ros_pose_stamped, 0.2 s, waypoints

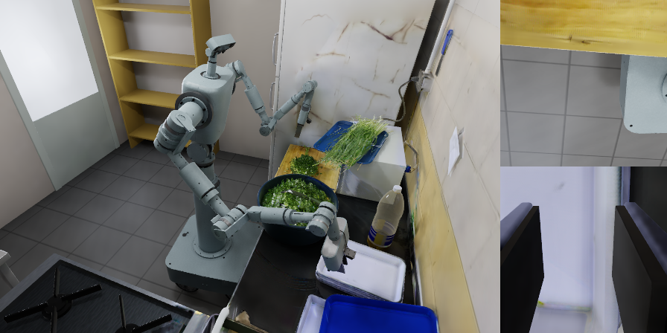R 684 -522 149, 29 14 -95, -23 -95 -21, 25. L 428 412 175, -18 -1 -98, -1 -100 1, 88. Base. Head -17 49. Camera 526 -1263 1045, -19 80 -56, 97 23 0
right_pose: {position: {x: 0.6836, y: -0.5218, z: 0.1489}, orientation: {x: -0.977, y: 0.132, z: -0.138, w: 0.090}}
right_gripper: {position: 0.0254}
left_pose: {position: {x: 0.4283, y: 0.4115, z: 0.1751}, orientation: {x: 0.996, y: -0.007, z: -0.089, w: 0.006}}
left_gripper: {position: 0.0876}
base: {forward: 0.0000, left: 0.0000, turn_left: 0.000}
head: {pan: -0.300, tilt: 0.848}

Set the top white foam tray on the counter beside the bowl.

right_pose: {position: {x: 0.6910, y: -0.5352, z: 0.1271}, orientation: {x: -0.977, y: 0.135, z: -0.126, w: 0.110}}
right_gripper: {position: 0.0242}
left_pose: {position: {x: 0.4284, y: 0.4114, z: 0.1751}, orientation: {x: 0.996, y: -0.007, z: -0.088, w: 0.006}}
